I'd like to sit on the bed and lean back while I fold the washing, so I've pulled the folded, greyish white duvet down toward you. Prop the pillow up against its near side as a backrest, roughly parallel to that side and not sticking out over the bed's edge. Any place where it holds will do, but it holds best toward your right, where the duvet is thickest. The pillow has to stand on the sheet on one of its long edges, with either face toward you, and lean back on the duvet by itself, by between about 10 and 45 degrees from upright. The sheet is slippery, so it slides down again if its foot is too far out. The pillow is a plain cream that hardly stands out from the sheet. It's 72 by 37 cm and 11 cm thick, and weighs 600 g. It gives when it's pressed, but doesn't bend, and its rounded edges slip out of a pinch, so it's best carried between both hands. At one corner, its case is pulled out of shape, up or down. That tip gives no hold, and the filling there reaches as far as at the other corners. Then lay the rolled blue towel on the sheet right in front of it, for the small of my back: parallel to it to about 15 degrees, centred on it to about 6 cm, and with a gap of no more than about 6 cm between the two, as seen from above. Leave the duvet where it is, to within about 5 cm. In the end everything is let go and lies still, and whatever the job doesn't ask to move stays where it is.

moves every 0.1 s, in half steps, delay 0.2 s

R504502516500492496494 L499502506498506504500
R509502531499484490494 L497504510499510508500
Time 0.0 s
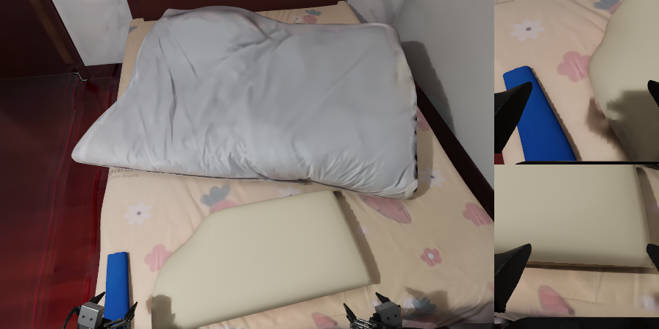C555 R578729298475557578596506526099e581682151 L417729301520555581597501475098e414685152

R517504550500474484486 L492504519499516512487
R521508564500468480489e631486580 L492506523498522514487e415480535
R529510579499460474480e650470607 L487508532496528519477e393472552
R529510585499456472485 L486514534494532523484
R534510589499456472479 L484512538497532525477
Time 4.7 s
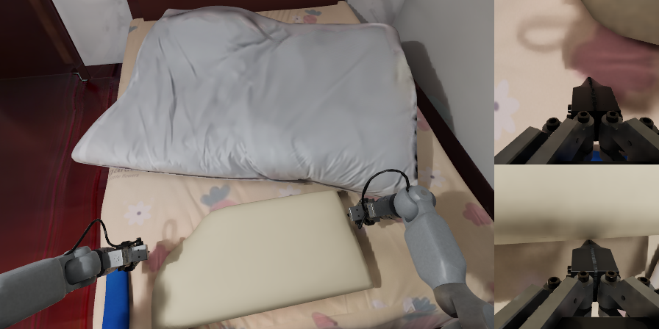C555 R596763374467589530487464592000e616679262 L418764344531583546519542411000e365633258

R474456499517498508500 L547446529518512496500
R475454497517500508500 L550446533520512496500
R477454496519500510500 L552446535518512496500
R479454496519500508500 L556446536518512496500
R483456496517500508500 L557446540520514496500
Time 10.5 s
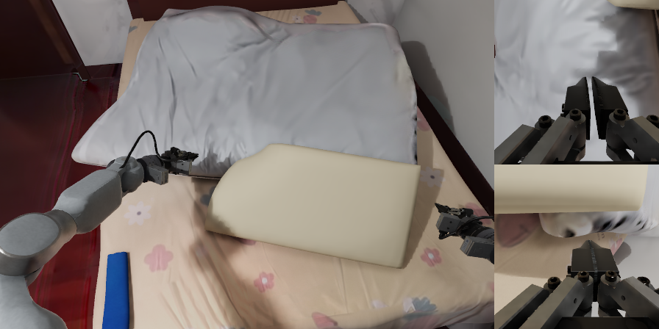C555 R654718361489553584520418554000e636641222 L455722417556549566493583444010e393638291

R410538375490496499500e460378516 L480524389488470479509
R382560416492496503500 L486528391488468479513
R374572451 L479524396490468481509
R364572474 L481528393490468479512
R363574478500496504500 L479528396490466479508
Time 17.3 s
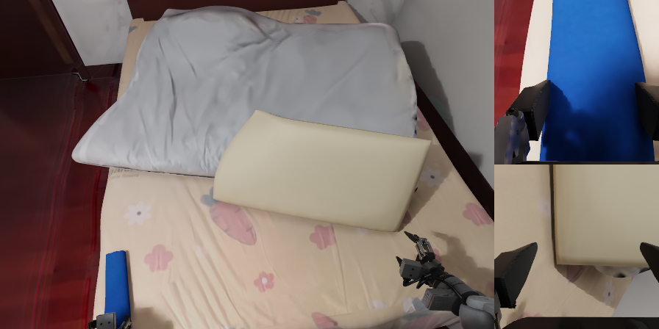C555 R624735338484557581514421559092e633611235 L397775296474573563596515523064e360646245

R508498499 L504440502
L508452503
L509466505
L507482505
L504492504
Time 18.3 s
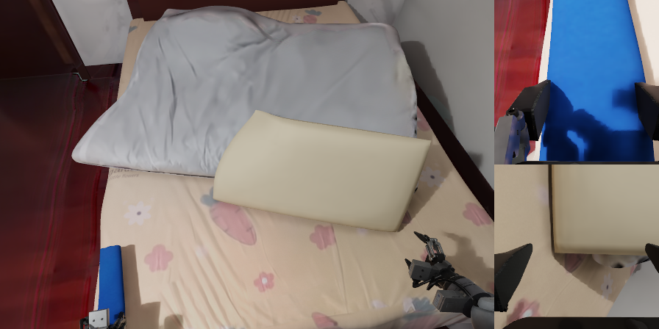C555 R628734337484557580514421559097e632609235 L397763296474573563596515523064e357643221

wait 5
L519496508500510498490
L540492518500520498490
L575480540500538500490
L604472555500556500490
L619466564502562500490
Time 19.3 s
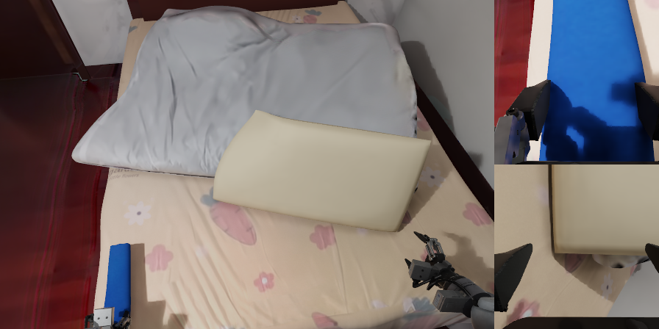C555 R628734337484557580514421559097e632609235 L406762299485574566599515506064e357642221

L619468564502562500490e500490554
L626468567502564500490
L620470570504562500490
L622474569504562502490
L620478568502562502490
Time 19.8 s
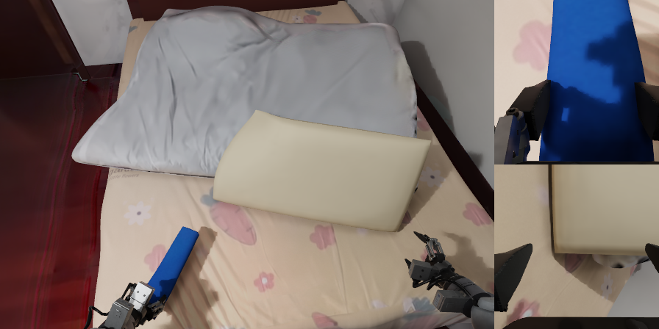C555 R628734337484557580514421559097e632609235 L437755313522573564588513455064e358640233

L624482565502558502490e550474631
L620486568502556502490e562480628
L625494561500554502490
L624496567502550502490
L627502563502546500490
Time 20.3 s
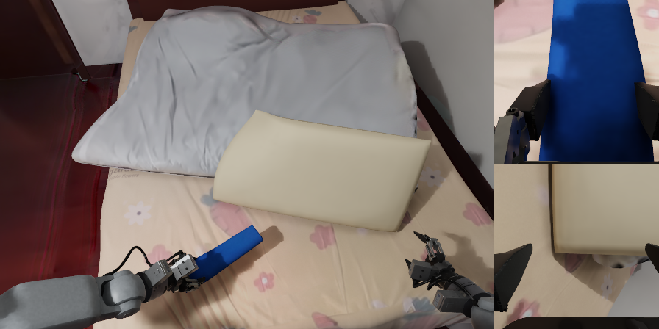C555 R628734337484557580514421559097e632609235 L472750327553573543550513415064e371633267

L625508563502544500490
L627514561502542500490
L627516563504538500490e613538580
L623520563504534500490e616548566
L619522562502532500490
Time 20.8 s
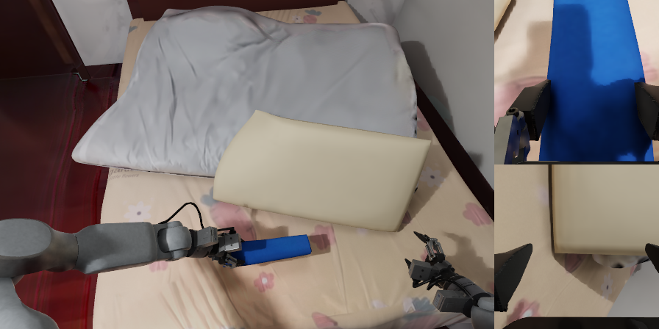C555 R628734337484557580514421559097e632609235 L507751338567573516509513401064e398634295

L594534566502526500490
L570544571504518500490
L535558565504506502490
L520556558502502502490
L507558550
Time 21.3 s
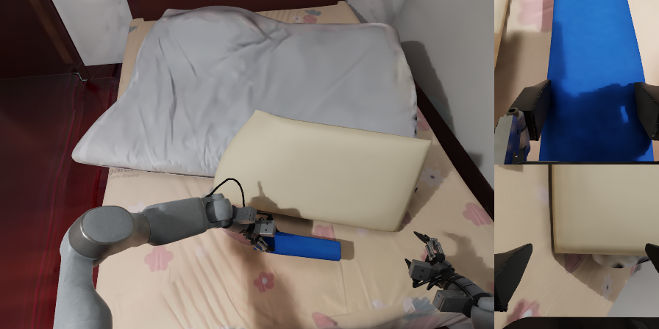C555 R628734337484557580514421559097e632609235 L534762351569573498483514402064e427649307

L505556550e544566493
L500546540e533554492
L504532534
L502512522
L501502510
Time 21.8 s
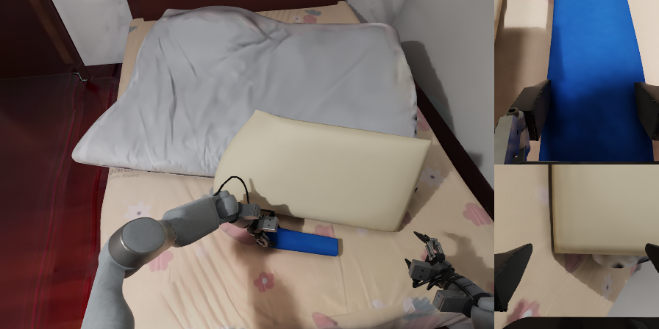C555 R628734337484557580514421559097e632609235 L535775360568573497482514403064e438662307

L500500504
hold
hold
hold
L502500500500500498522
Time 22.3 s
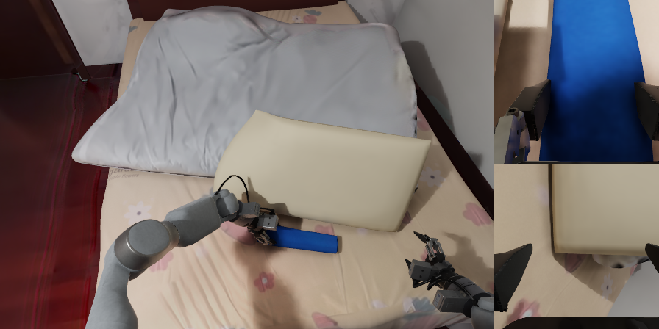C555 R628734337484557580514421559097e632609235 L535775361568573498482514403064e440664306

L502500500500500498522
L500500500500500500517
L500498500500500500505
hold
hold
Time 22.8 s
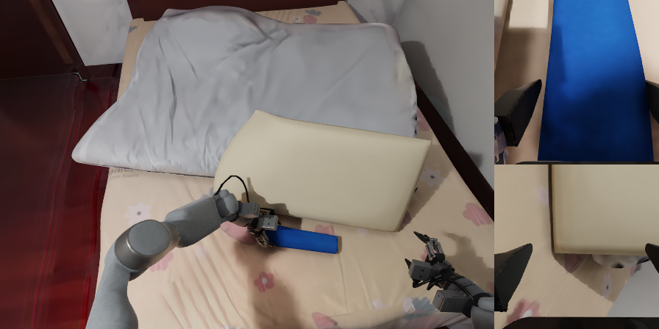C555 R628734337484557580514421559097e632609235 L535775361568573498483514403085e439663306

hold
L494478503
L490456503
L480426504
L475408497
L452408463502500500505
L432416429500500500505
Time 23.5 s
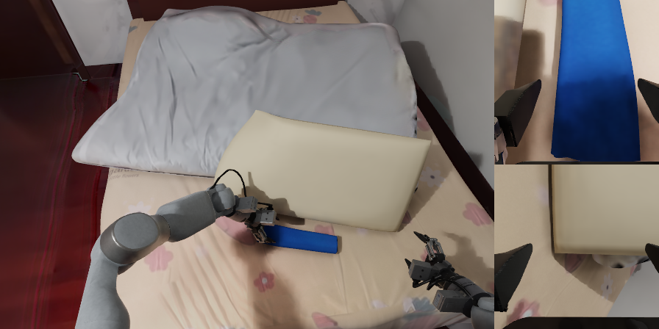C555 R628734337484557580514421559097e632609235 L532764362568573499483514402085e432655307

L419430398496504500508
L422432396498504498506
L432442411498504498507
L444452424498504500505
L464466448e444478464
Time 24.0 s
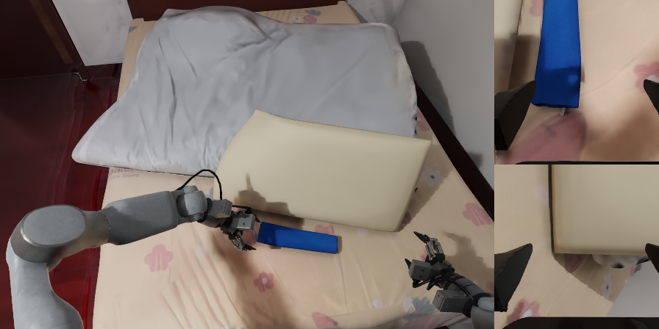C555 R628734337484557580514421559097e632609235 L511743344569573500484515402095e406634299

L476478466e461490472
L492490479
L497496492
hold
hold
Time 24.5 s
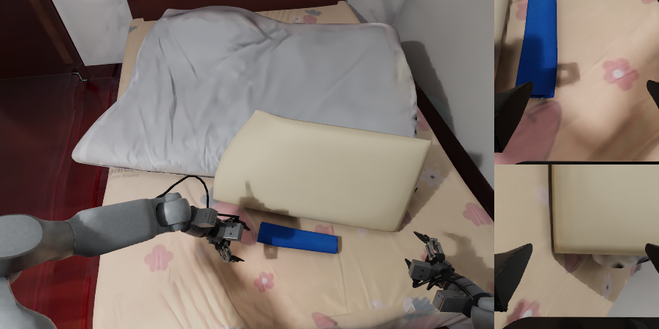C555 R628734337484557580514421559097e632609235 L505737336569573499483514403097e396629293

hold
hold
hold
hold
hold
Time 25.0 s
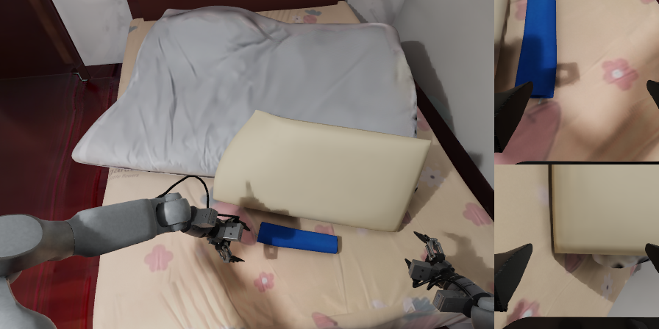C555 R628734337484557580514421559097e632609235 L505737336569573498483514403097e396629293

hold
hold
hold
hold
hold
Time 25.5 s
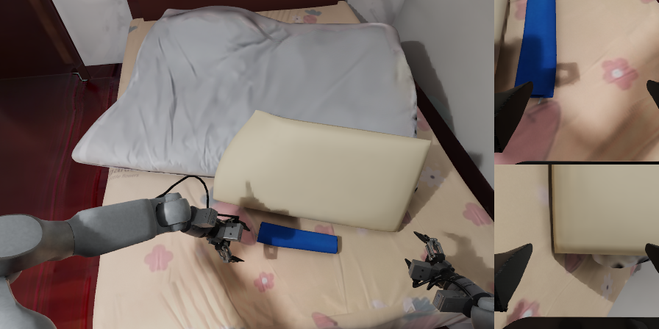C555 R628734337484557580514421559097e632609235 L505737336568573498483514403097e395629293

hold
hold
hold
hold
hold
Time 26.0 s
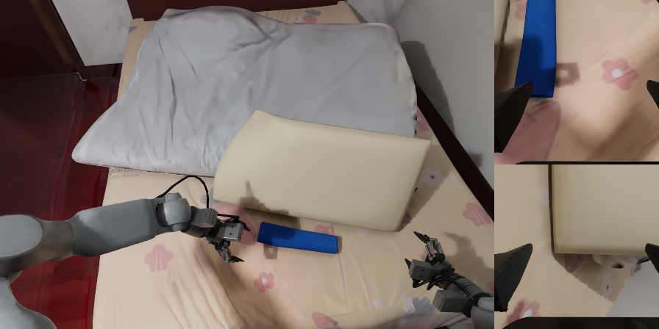C555 R628734337484557580514421559097e632609235 L505737336568573498483514403097e395629293

done
